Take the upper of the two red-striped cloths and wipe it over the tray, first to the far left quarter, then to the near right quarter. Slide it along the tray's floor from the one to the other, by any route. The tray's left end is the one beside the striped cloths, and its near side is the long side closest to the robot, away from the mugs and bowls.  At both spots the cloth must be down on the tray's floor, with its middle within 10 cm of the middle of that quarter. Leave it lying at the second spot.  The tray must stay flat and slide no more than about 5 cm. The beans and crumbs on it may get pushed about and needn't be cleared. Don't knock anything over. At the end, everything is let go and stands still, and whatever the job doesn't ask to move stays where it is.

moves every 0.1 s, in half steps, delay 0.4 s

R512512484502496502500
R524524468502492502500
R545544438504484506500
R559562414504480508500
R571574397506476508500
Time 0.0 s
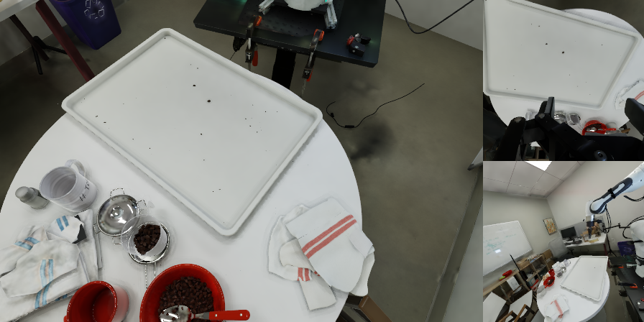C562 R483552406500597474592490461088e565477510

R577582389508476508500
R577584387508476508500
R575584385508476508500
R575584385508476508500
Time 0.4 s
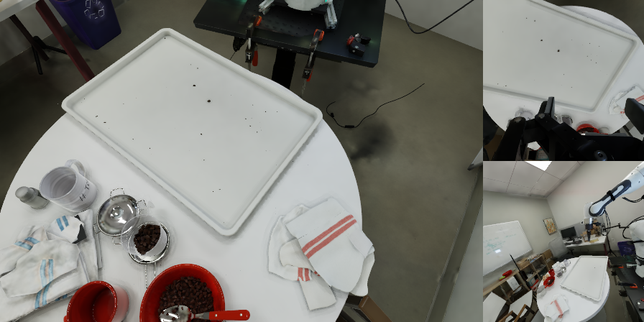C562 R490559396499597476595494471088e561475506

R575584385508476508500
R573584383508476508500
R571580379508476508500
R569578373508476508500
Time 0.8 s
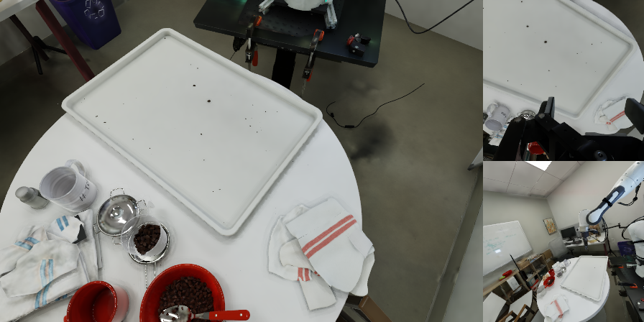C562 R503571380497598480599500485088e555470494

R569580371508476508500
R569582369508476508500
R569582369508474510500
R567584369508474510500
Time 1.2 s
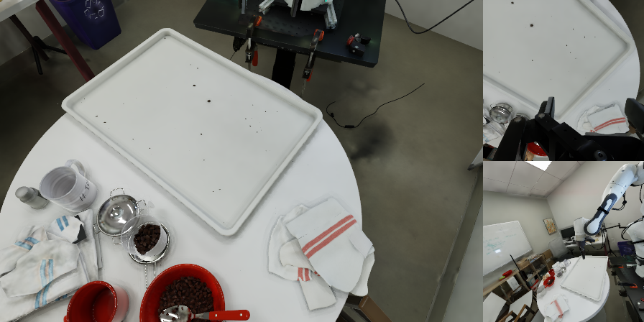C562 R515584365495598483600505500088e550466476

R567584367508474512500
R569584367508474512500
R569584365508474512500
R571584363506476510500
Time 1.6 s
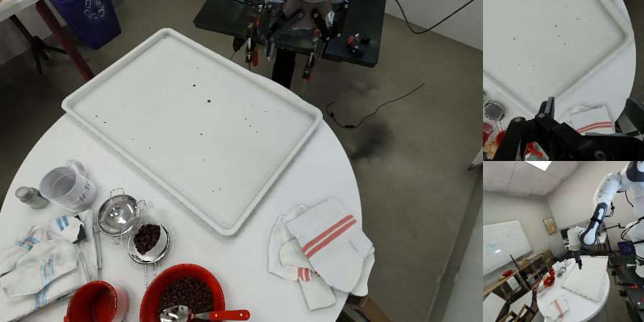C562 R528595348493599486599509515088e548468454

R571584363506476510500
R571582363506478510500
R571580363506480510500
R573576363506484510500
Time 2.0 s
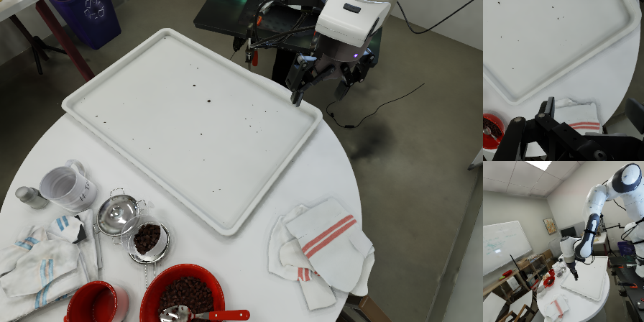C562 R539607332490599489595513530088e549475434

R573572363506486510500
R571566367506490508500
R569560369504494508500
R555548386502498506500
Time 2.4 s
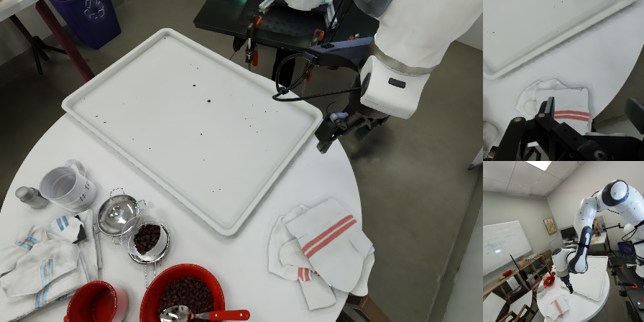C562 R552619315488599490590515542088e552487416

R541536404
R521522434
R506508458
R498498476
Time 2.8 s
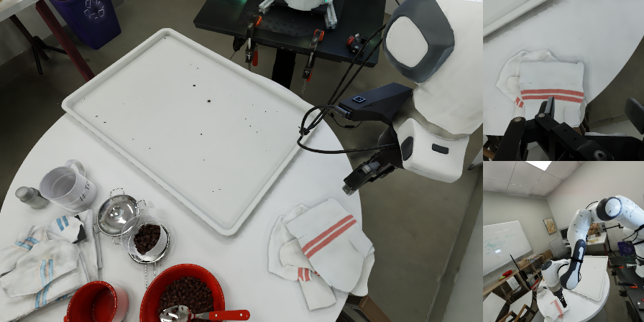C562 R563628298487599491587516547088e556500404

R496494486
R496492492
R498492494
R498494494
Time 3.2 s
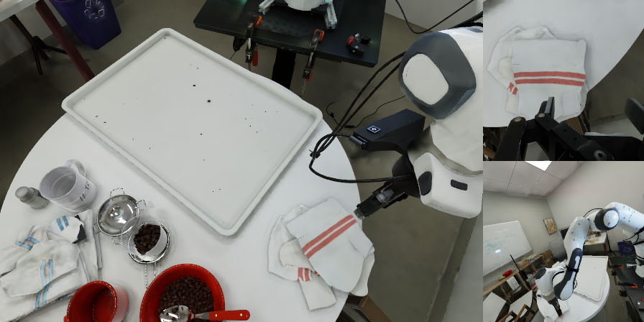C562 R566632291486599491587516547088e558508399

R500498496
hold
hold
hold
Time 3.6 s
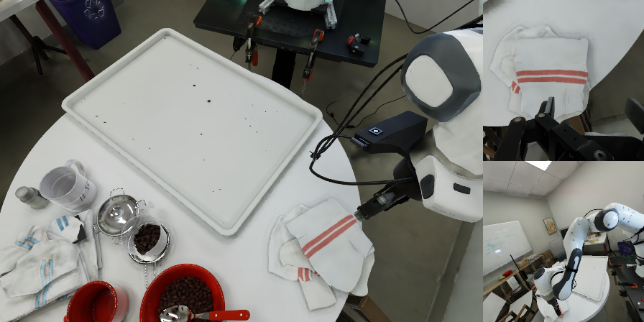C562 R566631290485599492587517547088e558509398

hold
hold
hold
hold
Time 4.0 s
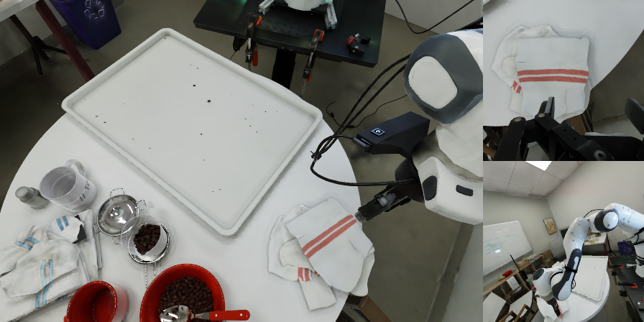C562 R566631290485598492587517546088e558509398

R498508502500500500491
R498518502500500500491
R496534500500500500478
R494548498500502500486
R494558494498502500472
R492562490498502500483
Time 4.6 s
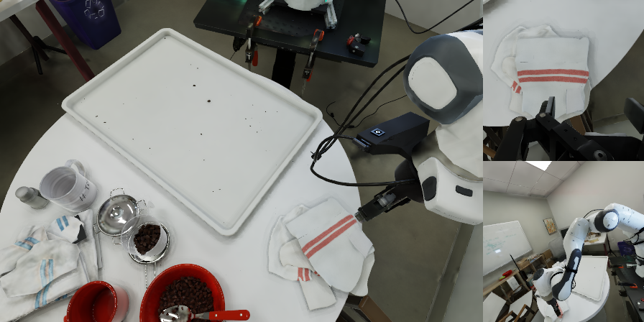C562 R566632290485599492587517546079e558510398

R490566486496502500470
R488570484494502500479
R490568482494502500485
R490566484494500500495
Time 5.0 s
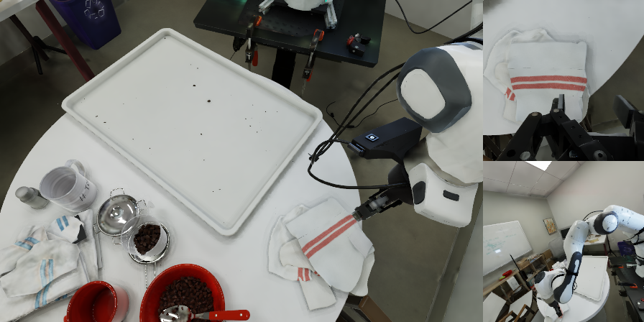C562 R566639292485599494587516546056e558514396

R494556484
R494550484
R494532484494500500468
R494520486494500500468
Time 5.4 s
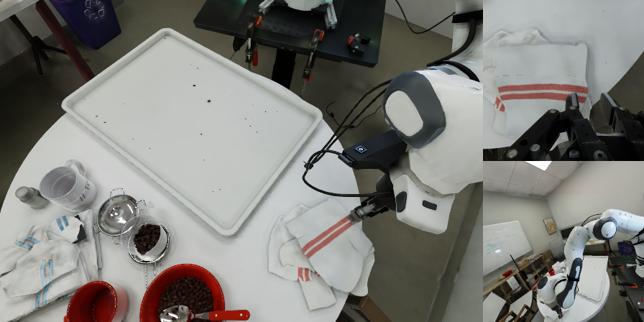C562 R565649292485599495588516545032e559520394

R494516488496500500471
R498516492496500500481
R498516494496500500490
R498516496496500500490
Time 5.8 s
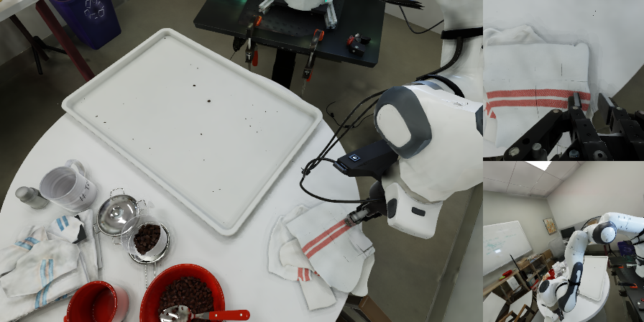C562 R565653291485599494588516545019e559524392

R498514496496500500490
R498512498
R498510500
R498508502
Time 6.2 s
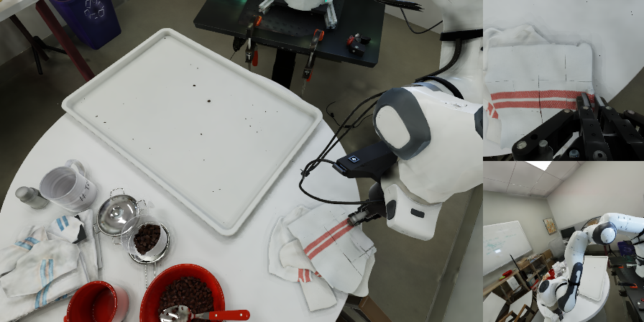C562 R565653290485599493588517544009e559524392

R498508502
R498508504
R498508504
R498508504
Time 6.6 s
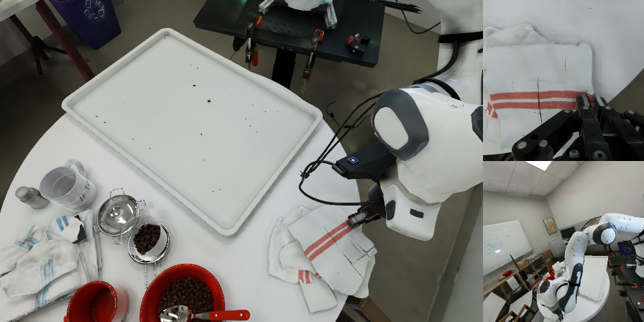C562 R565654289485598492588517544009e559525392

R498508504
R498508504
R498508504
R498508504
R498508504
R498508504
R498508504
R498508504
R498508504
R498508504
R492486502
R486464500
R470428492
R456394486
R438360479
R426340479506498498491
R420332487508496498491
R422334497508496496491
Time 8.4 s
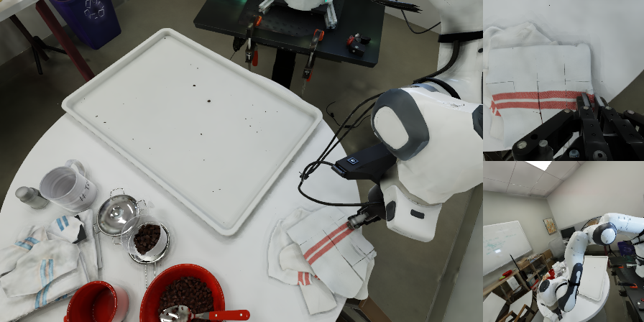C562 R562651287484598490588519543009e558523393

R422344513508494494491
R422352527508490494491
R406382547508478492491
R391410565508466492491
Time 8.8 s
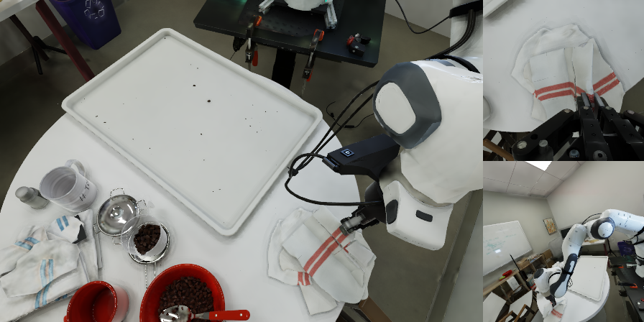C562 R549630281482598489588521542009e553516395

R381442585508456490491
R377462593506450490491
R379472595502446490491
R383474595502444490491
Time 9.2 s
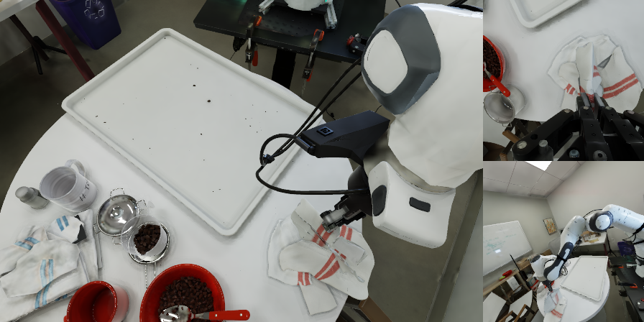C562 R534614280482598489585521548009e547507399

R387472593500442492491
R389468591500442492491
R391470589498442492491
R393472587498444492491
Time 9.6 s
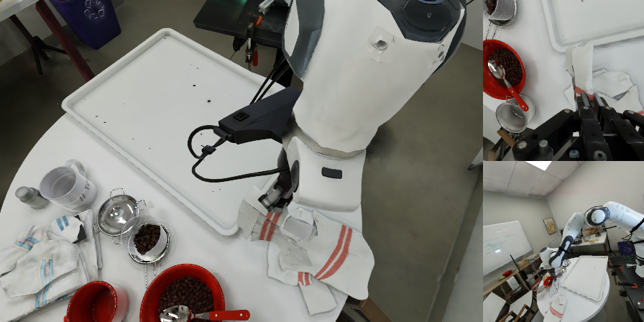C562 R510614289486598487572519567009e535501405

R405490585498454494491
R415506583498462494491
R441526584498474494491
R459540582498482494491
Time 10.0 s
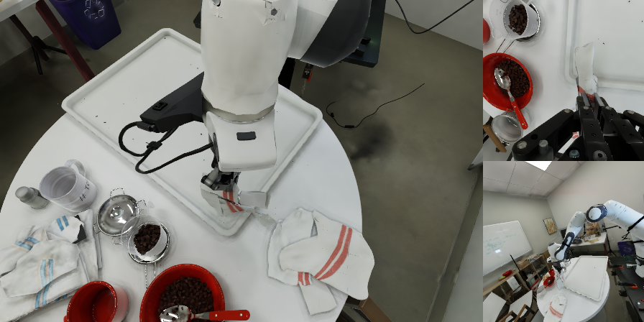C562 R489614300492599485552517583009e524498411

R489538594496488494491
R513530608496490496491
R533524620496492496491
R543514630498492496491
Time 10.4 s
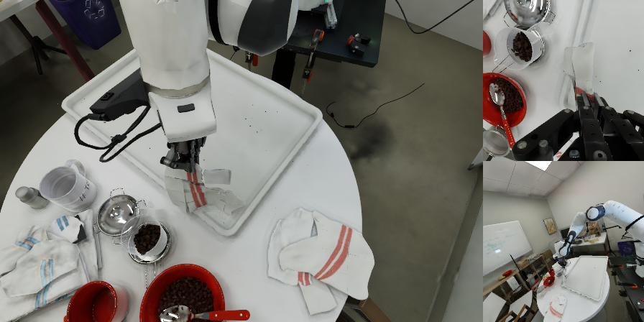C562 R473620311494599485542516589009e516498416

R545518630498494498491
R545524628498494498491
R541538616
R535548606
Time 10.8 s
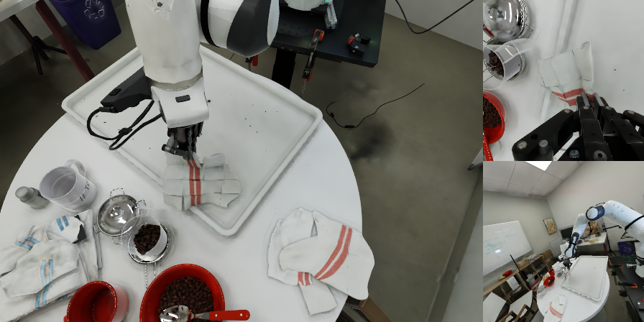C562 R472630324496599484541517590009e513497419

R525552586
R519558568500494500491
R512554548500494502491
R508550534500492502491
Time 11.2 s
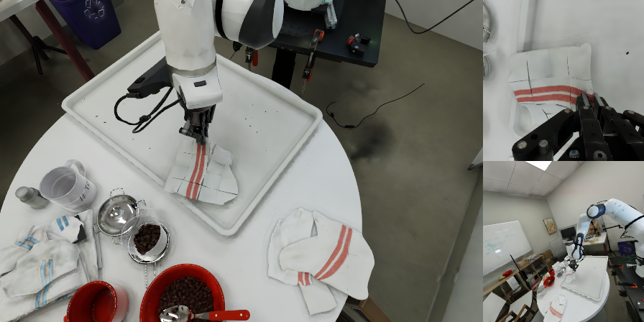C562 R477640339497599483541517590009e512495421

R506526522500492502491
R504506512500494502491
R502488506500494502491
R500482504500494502491
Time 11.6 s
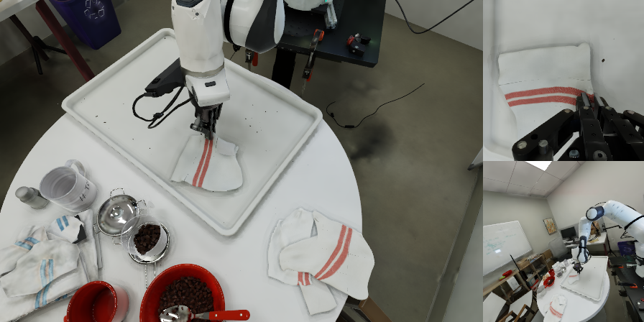C562 R479651347497599484541516590009e510498420

R500482504500494502491
R500482504500494502491
R500482504500494502491
R500482506
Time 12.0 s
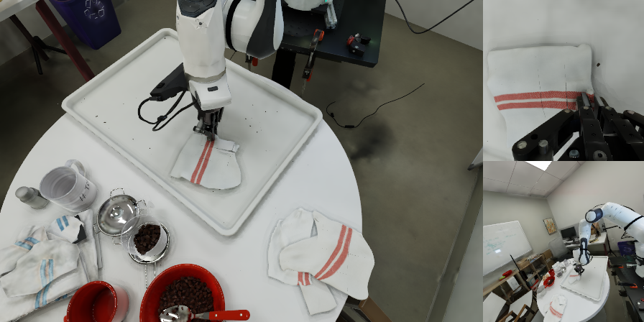C562 R480654348498599483541516590009e508500419

R502486506
R504490510
R506494510
R506496510
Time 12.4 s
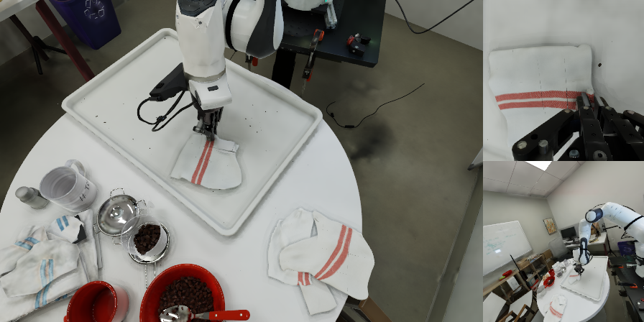C562 R479653348497598483539517591009e509500419

R504498506
hold
hold
hold
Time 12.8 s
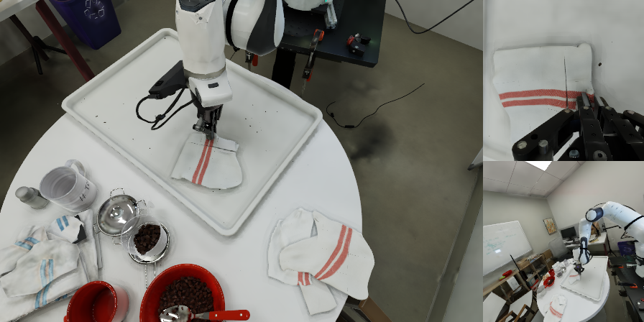C562 R480651348497598483538517591009e509499420

hold
R490502518
R484502538502500500491
R469502568504500500491
R459500592504500500491
R453496606504500498491
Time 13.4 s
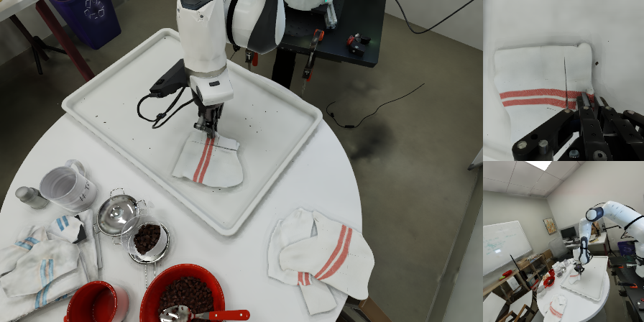C562 R480651349497599483538517591009e509498420

R451494614504500498491
R453492614504500498491
R457492610504498498491
R461492606
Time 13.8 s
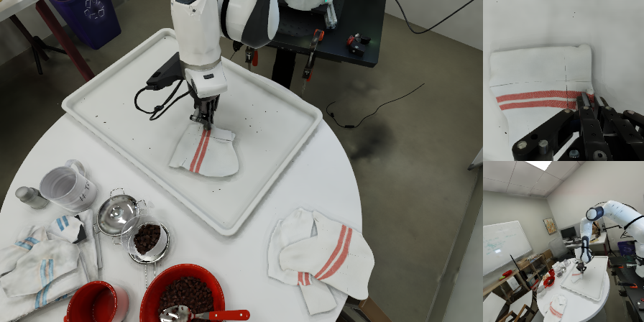C562 R475652361497599487539513591009e507497424

R463492604502498498491
R463494604504498498491
R461494604
R459494604504498498491
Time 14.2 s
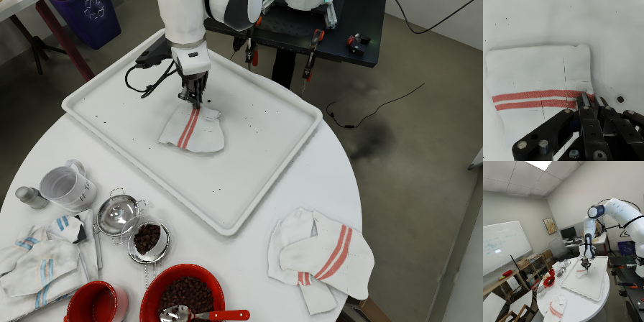C562 R466652379498600490539510591009e502494433

R457494606
R455494606504498498491
R455494606506498498491
R455494606506498498491
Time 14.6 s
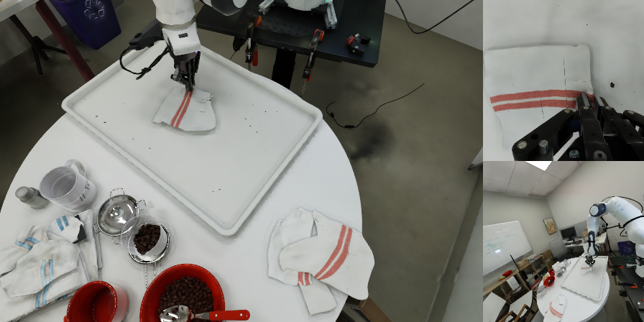C562 R460652396499600493539507592009e499492441

R455494606506498498491
R455496604
R455496602506498500491
R463498584
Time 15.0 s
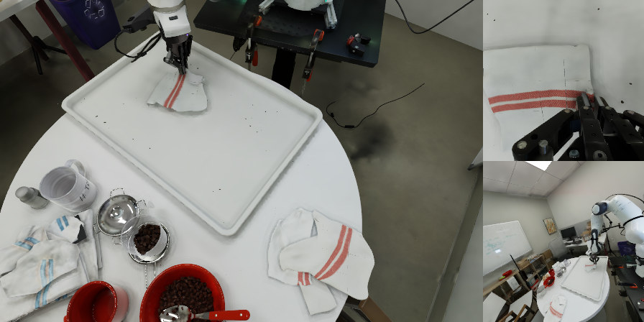C562 R453652413500600496539504592009e496491450

R469498566
R480498534
R488498514
R492498502
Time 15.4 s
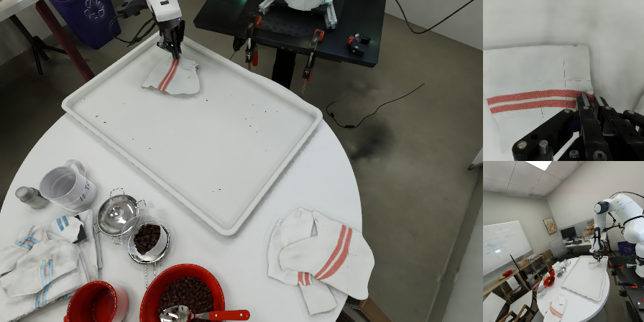C562 R447652429500600499540501592009e495490457

R492498498
R492498498
R492498498
R492498498
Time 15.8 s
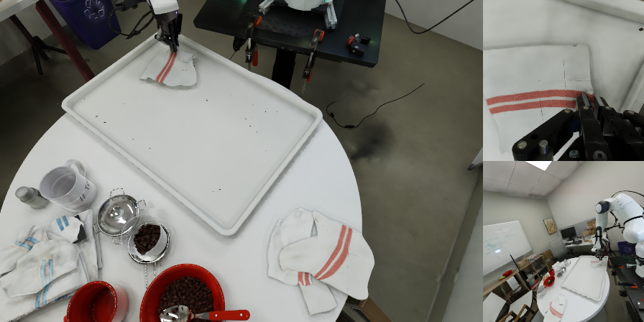C562 R445652433500600500539500592009e494490459

R492498498
R492500498
R494500498
R496502498
hold
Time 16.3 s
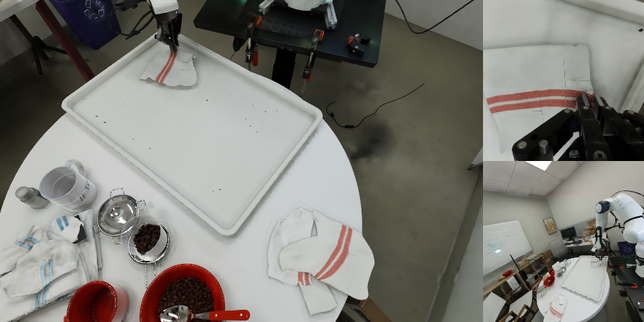C562 R445651433500600500539500592009e494490459

hold
hold
R502504500
R502504500
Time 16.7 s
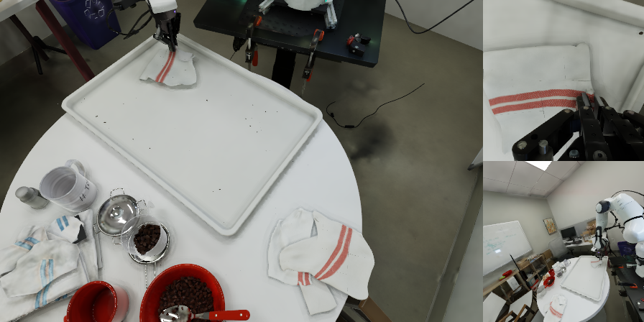C562 R444651433500600500539500592009e494490460

R502504500
R502504500
R502504500
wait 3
R498500500500500500514
R498498498500500500506
R498496498500500500522
R498494498500500500513
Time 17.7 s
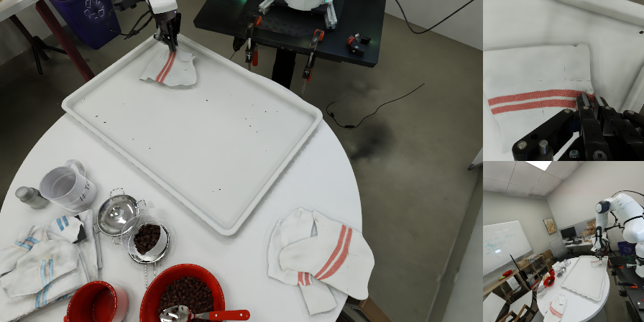C562 R445651433500600500539500592009e494490460

R498470500500500500522
R498446500500500500512
R492418494502500500523
R486398488502500500517
